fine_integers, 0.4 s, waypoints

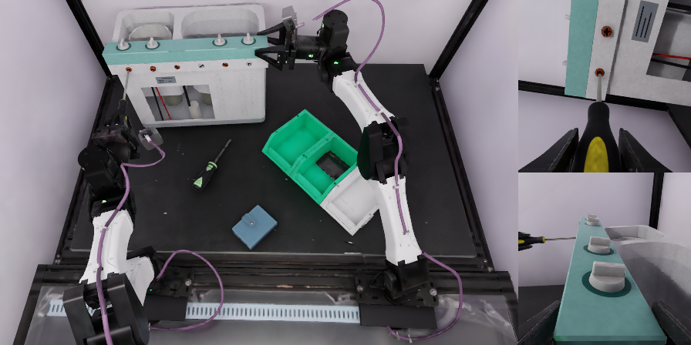R 539 52 311, 4 100 3, 100 -4 -1, 57. L 327 374 272, 100 10 -1, 1 -14 -99, 26. Camera -176 22 955, 47 3 -88, 4 -100 -1
53890,5154,31143,-12221,-11625,-12373,5741,32669,37376,27226,-13592,10634,-12405,2644

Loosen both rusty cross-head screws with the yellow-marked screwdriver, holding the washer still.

54094,5026,31145,-12319,-11524,-12394,5137,33103,37431,27312,-13614,10646,-12437,1534
